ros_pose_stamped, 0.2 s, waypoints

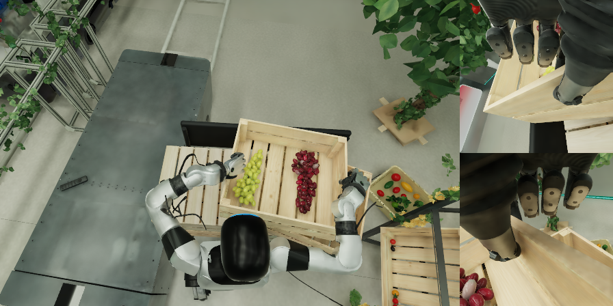R 275 -416 543, 44 22 -87, -62 78 -12, 24, tips 9 -75 137, 9 -114 140, 14 -82 88, 27 -83 81, 44 -87 80. L 341 2 547, 53 20 -83, 20 -97 -10, 12, tips 10 84 134, 7 110 135, 12 85 87, 24 86 79, 40 92 76. Camera -87 26 1422, 48 -2 -88, -2 -100 1
right_pose: {position: {x: 0.2751, y: -0.4158, z: 0.5432}, orientation: {x: -0.333, y: 0.907, z: 0.028, w: 0.255}}
right_gripper: {position: 0.0240}
right_thumb: {thumb_x: 0.0090, thumb_y: -0.0748, thumb_z: 0.1371}
right_index: {index_x: 0.0092, index_y: -0.1137, index_z: 0.1401}
right_middle: {middle_x: 0.0144, middle_y: -0.0820, middle_z: 0.0876}
right_ring: {ring_x: 0.0272, ring_y: -0.0833, ring_z: 0.0815}
right_little: {little_x: 0.0443, little_y: -0.0875, little_z: 0.0796}
left_pose: {position: {x: 0.3414, y: 0.0024, z: 0.5471}, orientation: {x: -0.952, y: -0.083, z: -0.285, w: 0.079}}
left_gripper: {position: 0.0121}
left_thumb: {thumb_x: 0.0096, thumb_y: 0.0837, thumb_z: 0.1337}
left_index: {index_x: 0.0072, index_y: 0.1104, index_z: 0.1355}
left_middle: {middle_x: 0.0119, middle_y: 0.0846, middle_z: 0.0867}
left_ring: {ring_x: 0.0244, ring_y: 0.0861, ring_z: 0.0793}
left_little: {little_x: 0.0403, little_y: 0.0916, little_z: 0.0764}

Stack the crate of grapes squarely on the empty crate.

right_pose: {position: {x: 0.2770, y: -0.4253, z: 0.5604}, orientation: {x: -0.346, y: 0.897, z: 0.004, w: 0.276}}
right_gripper: {position: 0.0000}
right_thumb: {thumb_x: 0.0089, thumb_y: -0.0746, thumb_z: 0.1372}
right_index: {index_x: 0.0090, index_y: -0.1145, index_z: 0.1403}
left_pose: {position: {x: 0.3500, y: -0.0084, z: 0.5642}, orientation: {x: -0.943, y: -0.096, z: -0.312, w: 0.070}}
left_gripper: {position: 0.0000}
left_thumb: {thumb_x: 0.0095, thumb_y: 0.0834, thumb_z: 0.1339}
left_ring: {ring_x: 0.0244, ring_y: 0.0862, ring_z: 0.0792}
